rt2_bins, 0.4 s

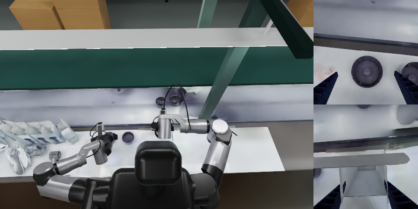R 415 -79 221, 45 -1 -89, -5 -100 -2, 69. L 419 306 134, 70 10 -71, 14 -99 0, 103. Camera -100 -6 1321, 54 -3 -84, -4 -100 2

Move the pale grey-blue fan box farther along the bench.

0 174 126 128 129 94 139 96 128 128 128 128 128 128 0
